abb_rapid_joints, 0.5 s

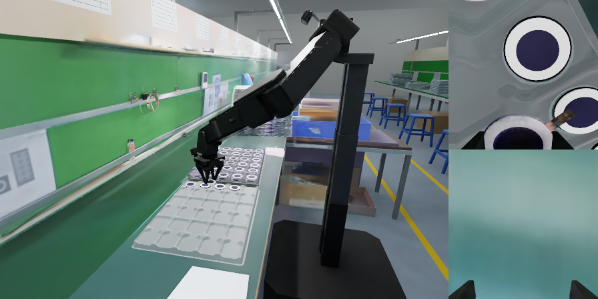R joints -35 48 70 -104 -64 -42 56, 385 -245 125, 26 5 -96, 18 -98 -1, 57. L joints 40 -50 -71 69 60 -11 -60, 403 380 60, 0 1 -100, -54 -84 -1, 38. Camera 113 1248 472, 25 -92 -31, -97 -26 0
T_ROB_R: MoveAbsJ [-35.4,47.9,70.2,-103.5,-63.6,-42.1,55.8], vmax, fine, tool0;
T_ROB_R: g_MoveTo 56.9;
T_ROB_L: MoveAbsJ [39.7,-50.2,-70.6,68.9,60.2,-10.8,-59.6], vmax, fine, tool0;
T_ROB_L: g_MoveTo 38.1;

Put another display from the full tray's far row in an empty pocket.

T_ROB_R: g_MoveTo 56.7;
T_ROB_L: MoveAbsJ [36.1,-54.2,-70.0,70.2,60.6,-11.6,-55.5], vmax, fine, tool0;
T_ROB_L: g_MoveTo 34.2;
